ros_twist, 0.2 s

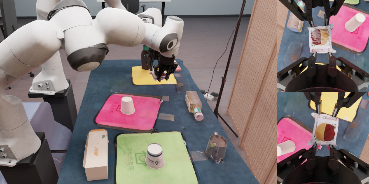R 630 105 143, -7 19 -98, 94 33 0, 36. L 604 217 143, 3 -34 -94, -99 -14 1, 36. Camera 447 -876 659, 4 85 -52, 100 -5 0

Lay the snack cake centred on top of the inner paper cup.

right_twist: {linear: {x: -0.108, y: -0.104, z: 0.001}, angular: {x: 0.01, y: -0.02, z: 0.00}}
right_gripper: {position: 0.036}
left_twist: {linear: {x: -0.105, y: -0.105, z: 0.001}, angular: {x: 0.00, y: 0.00, z: 0.00}}
left_gripper: {position: 0.036}
